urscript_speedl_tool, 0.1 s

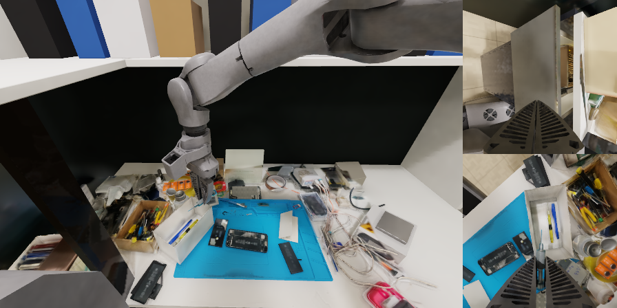R -92 443 425, 0 100 2, -75 -1 66, 14. L -413 635 106, 4 71 71, 4 -71 71, 0. Base. Camera 831, 0 54 84, 100 1 0

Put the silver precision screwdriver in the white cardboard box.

speedl(in_tool([0.226, 0.073, 0.018, 0.02, 0.04, -0.48]), a=5) # right
rq_move(255) # right
speedl(in_tool([0.000, 0.000, 0.000, 0.00, 0.00, 0.00]), a=5) # left
rq_move(255) # left
set_base([0.000, 0.000, 0.00])
